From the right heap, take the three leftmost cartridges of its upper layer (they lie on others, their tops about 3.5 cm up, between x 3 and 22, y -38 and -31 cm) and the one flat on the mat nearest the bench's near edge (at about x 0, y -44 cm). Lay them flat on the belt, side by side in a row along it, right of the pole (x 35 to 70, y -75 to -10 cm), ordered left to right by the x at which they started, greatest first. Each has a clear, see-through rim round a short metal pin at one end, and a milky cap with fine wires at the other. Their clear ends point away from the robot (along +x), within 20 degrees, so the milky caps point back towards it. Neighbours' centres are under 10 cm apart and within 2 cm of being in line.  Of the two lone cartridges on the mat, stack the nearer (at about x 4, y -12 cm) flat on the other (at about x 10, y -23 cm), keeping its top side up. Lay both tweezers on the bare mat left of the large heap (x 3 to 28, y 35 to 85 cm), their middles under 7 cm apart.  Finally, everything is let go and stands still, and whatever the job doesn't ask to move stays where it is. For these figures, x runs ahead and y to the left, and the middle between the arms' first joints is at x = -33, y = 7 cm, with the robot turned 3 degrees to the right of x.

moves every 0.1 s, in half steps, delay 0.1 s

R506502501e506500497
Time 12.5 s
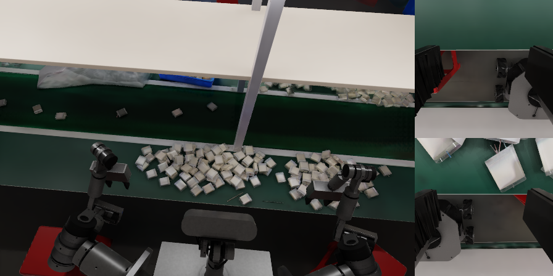C556 R629773348500600497600500492071e639754308 L405772367498600496599501490072e392755333

R525504508504498496500e525496490
R547510510505494492500e546492474
R567514510507492489500e567486462
R579514511509490487500e584476449
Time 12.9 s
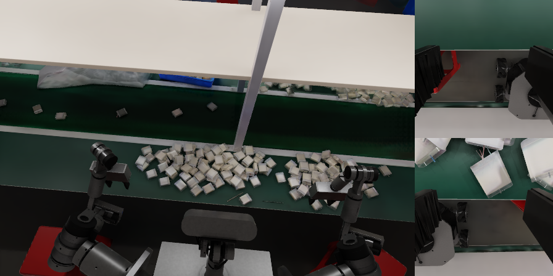C556 R638776349505600502600495496071e647752303 L405772367498600496599501490072e392755333

R587512509509488485500e595462442
R589508506507486487500e603444435
R587502503505484490500e607426433
R576498498505484492500e603408433
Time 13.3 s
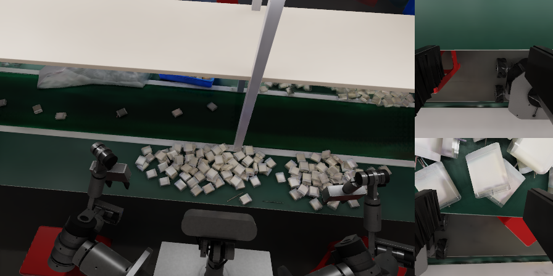C556 R655778351513599509599486507071e668741290 L405772367498600496599501490072e392755333

R560494495503482494500e593390442
R545490492500482498500e582372455
R528486494496486502500e568362470
R512484495494488504500e549356490
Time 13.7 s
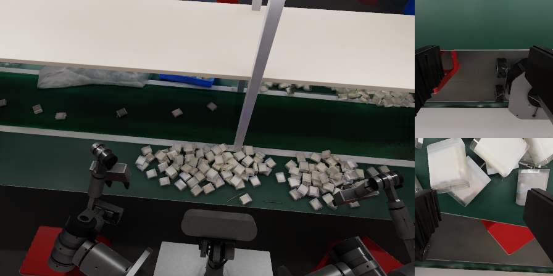C556 R664777350511599512597486519071e685716280 L405772367498600496599501490072e392755333

R496484496495490508500e532356503
R484486499495494508500e517362517
R474488506495498508500e503376534
R468494507495500508500e492392543
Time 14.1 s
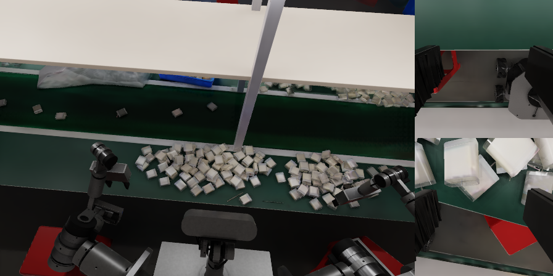C556 R659775350503600509597495524071e690689282 L405772367498600496599501490072e392755333

R467496511495502508500e482408548
R469502509493504509500e480424550
R471500515497504506500e480442544
R481502510498504502500e483462532
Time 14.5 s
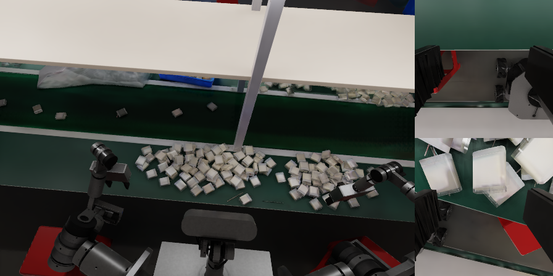C556 R652776351496600504598503521071e687672290 L405772367498600496599501490072e392755333

R489500509e490478519
R497496508e495490508
R499496508
R499496508
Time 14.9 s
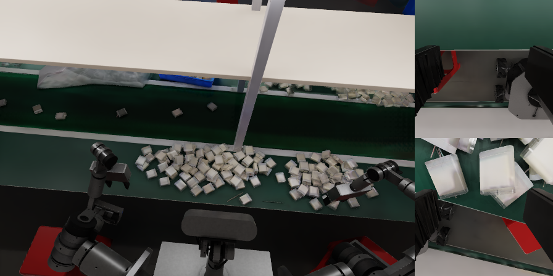C556 R651776351496600503598503520071e685669294 L405772367498600496599501490072e392755333

R499494508
R497494508
R498498504
hold
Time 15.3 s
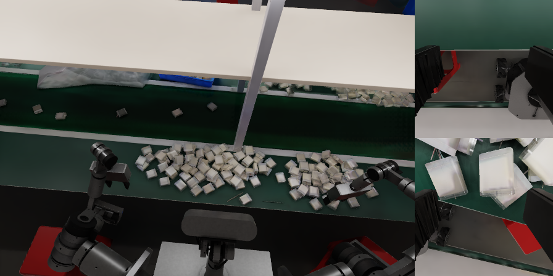C556 R651776352496600504598503520071e684667296 L405772367498600496599501490072e392755333

hold
R506496501496498498500e495492510
R518492500487494491500e477470538
R524490502476490482500e452452576
R512492505468484477500e425452609
R484504505464478477500e405468629
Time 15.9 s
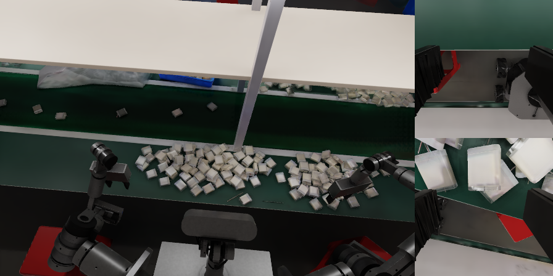C556 R655773353508599488596496527071e675662309 L405772367498600496599501490072e392755333

R454522498460476483500e393496632
R433534490461478491500e396524617
R434540484467482495500e413536588
R457530486480490498500e446530551
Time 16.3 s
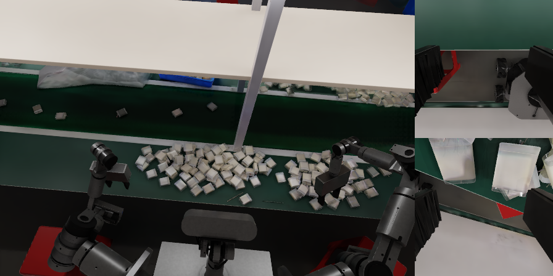C556 R642779352520591464590498544071e657661331 L405772367498600496599501490072e392755333

R483512493494496499500e479510518
R498502498
hold
hold
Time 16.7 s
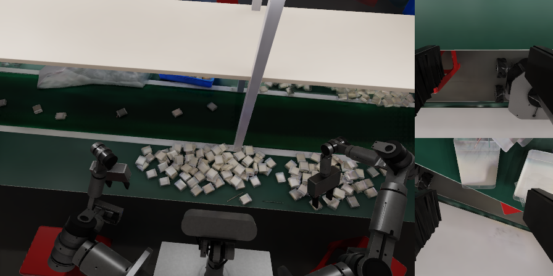C556 R640780351520590461589499545071e651664336 L405772367498600496599501490072e392755333

hold
R494508501500500500495
R488516501500502502495
R492522501498502500491
R500526498498500500491
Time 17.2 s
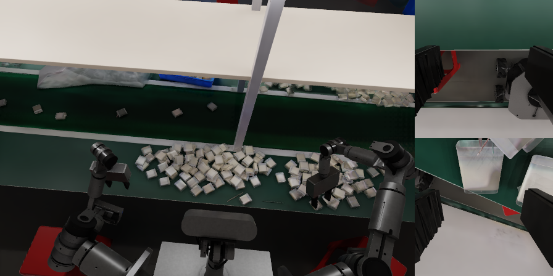C556 R639783351520590461590499545061e651666337 L405772367498600496599501490072e392755333

R500528498500500500491
R500520498500500500491
R500520498
R500526500
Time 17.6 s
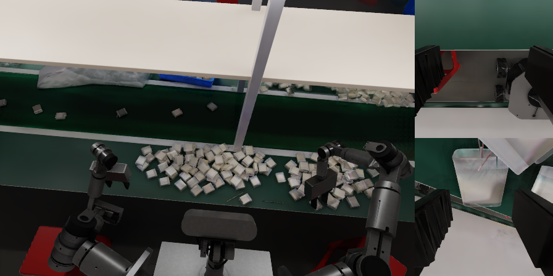C556 R639788351520590461590500544051e649669339 L405772367498600496599501490072e392755333

R500528500
R502522498
R500510498500500500495
R500502500500500500495
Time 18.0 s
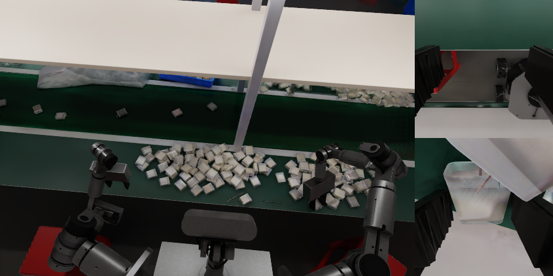C556 R639793351520590461590500544047e649672340 L405772367498600496599501490072e392755333

R500500500500500500491
R500500500500500500491
R500500500500500500491
R500500500500500500495
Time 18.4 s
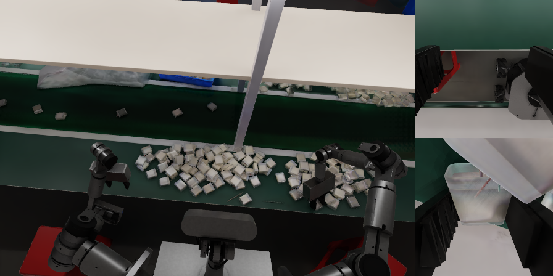C556 R639793351520590461590500544039e649672340 L405772367498600496599501490072e392755333

R500500500500500500491
R500500500500500500495
R500500500500500500495
R500470500500500500495
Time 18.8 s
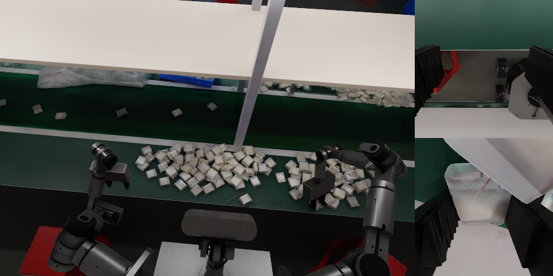C556 R639793351520590461590500544039e649670339 L405772367498600496599501490072e392755333

R500440500500500500505
R500426504510488505500
R498420504519476510500
R498424546521476512500
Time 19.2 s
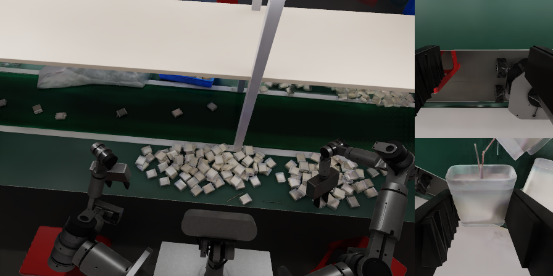C556 R639778351520593468585500552039e654662334 L405772367498600496599501490072e392755333

R497430587523476512500
R498432595523474510500
R498434595523472508500
R498434595523472506500
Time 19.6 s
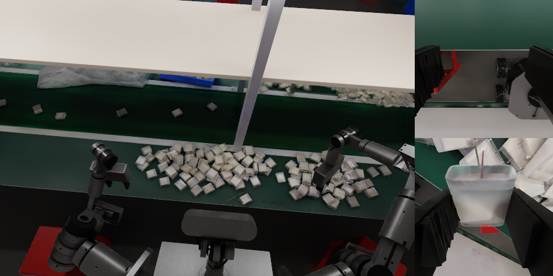C556 R639764370516598488572496569039e658655327 L405772367498600496599501490072e392755333

R498432593520472504500
R498462552504438504500
R499492510490404501500
R500500500486398499500
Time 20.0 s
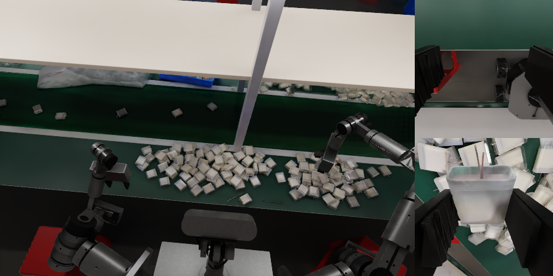C556 R638755383515599500531495595039e659654325 L405772367498600496599501490072e392755333

R500500500486398499500
R500500500486398499500
R500500500484400499500
R500500500492446501500
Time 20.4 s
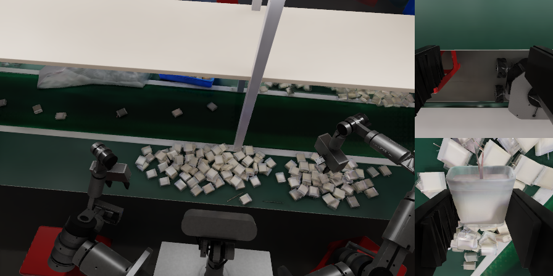C556 R637755383515599500451507587038e660655325 L405772367498600496599501490072e392755333

R500500500500492500500
R500500500500500500505
R500500500500500500505
hold
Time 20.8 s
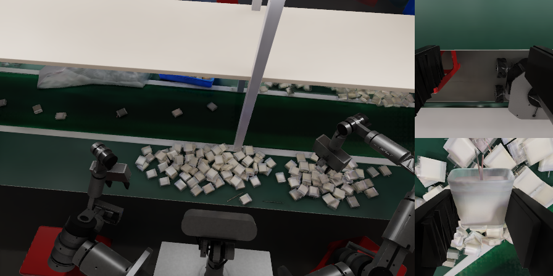C556 R638755383515599500448508585039e660656325 L405772367498600496599501490072e392755333

R497504512502496500500e498504504
R490516547510486501500e491516517
R481530588518472500500e486532527
R476542618524462498500e481548538
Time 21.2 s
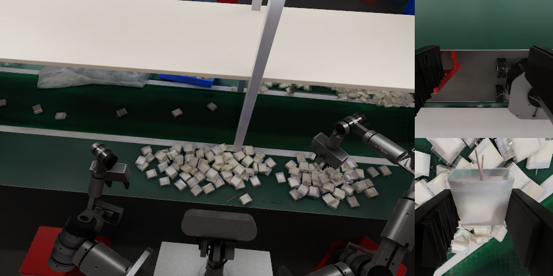C556 R635758394514598511438500578039e658660329 L405772367498600496599501490072e392755333

R472552637530456497500e478562542
R476560641532452493500e478574542
R486566636531452487500e477586538
R498572623531456485500e480592530
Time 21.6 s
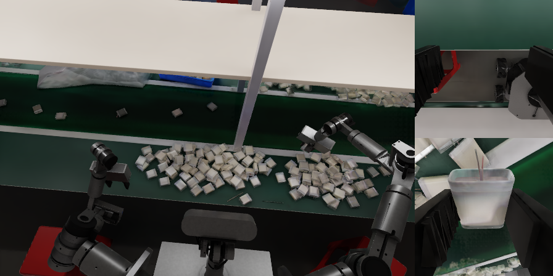C556 R630769426510591540413489548039e654675336 L405772367498600496599501490072e392755333

R513574601527460482500e486592519
R522574574522466480500e487588513
R531568552516476481500e490574505
R533554531511484483500e492556501
